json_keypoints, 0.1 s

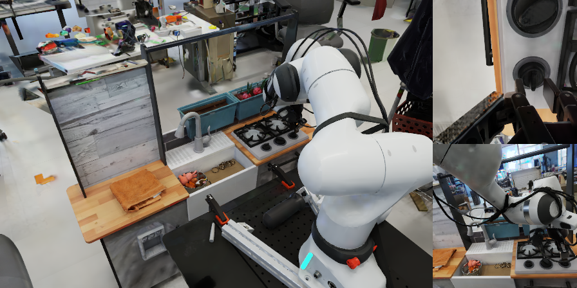R 606 -439 170, -2 -16 -99, 100 -1 -2, 28. Camera -240 464 1072, 66 -39 -64, -51 -86 0
{"arm": {"points": [607.8, -419.6, 288.7, 581.7, -438.7, 170.7, 629.9, -439.0, 169.9]}}

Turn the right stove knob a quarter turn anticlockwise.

{"arm": {"points": [611.2, -425.4, 271.1, 586.3, -444.1, 152.8, 634.7, -444.4, 152.5]}}
